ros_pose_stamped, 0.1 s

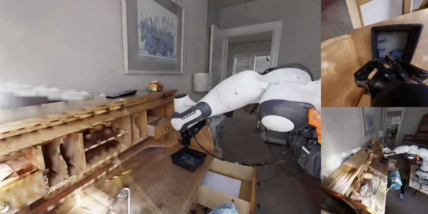R 755 -30 101, 10 -32 -94, -14 93 -33, 27. Camera 167 679 543, 75 -63 -21, -64 -76 -1
pose: {position: {x: 0.7548, y: -0.0304, z: 0.1013}, orientation: {x: -0.079, y: 0.982, z: -0.167, w: 0.038}}
gripper: {position: 0.0266}

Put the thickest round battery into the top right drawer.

pose: {position: {x: 0.7661, y: -0.0258, z: 0.0881}, orientation: {x: -0.087, y: 0.981, z: -0.168, w: 0.039}}
gripper: {position: 0.0269}
